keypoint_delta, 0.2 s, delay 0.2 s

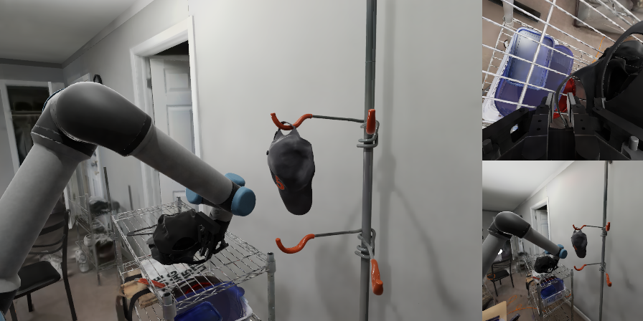R -141 460 899, -39 91 11, -75 -38 54, 18. Camera 497, -1 15 99, 100 4 0

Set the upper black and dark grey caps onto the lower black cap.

R514469491514504504512507504
